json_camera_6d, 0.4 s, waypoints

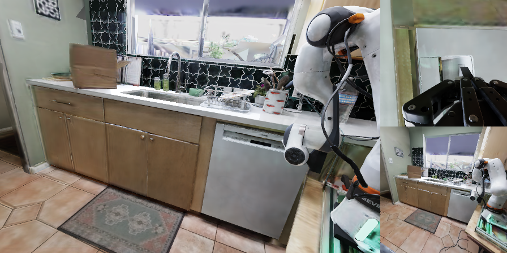R 626 147 910, 62 8 78, -26 96 11, 0. Camera 247, 10 -94 -34
{"arm": {"position": [0.626, 0.147, 0.910], "rotation": [0.737, 0.278, -0.616, -0.265, 0.957, 0.114], "gripper": 0.000}}

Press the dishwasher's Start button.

{"arm": {"position": [0.609, 0.122, 0.863], "rotation": [0.724, 0.304, -0.619, -0.277, 0.950, 0.142], "gripper": 0.000}}
